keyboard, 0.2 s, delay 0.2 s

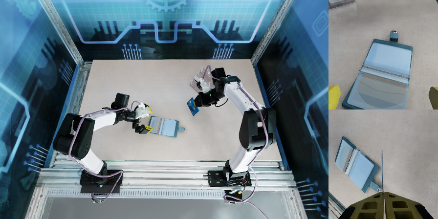R 156 820 495, -55 83 8, 80 50 34, 0. L -80 866 433, 86 51 5, 7 -1 -100, 93. Camera 953, -1 87 50, 100 1 0

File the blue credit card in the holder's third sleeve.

R> a19 f5 s9 k2 e2 j6 x1
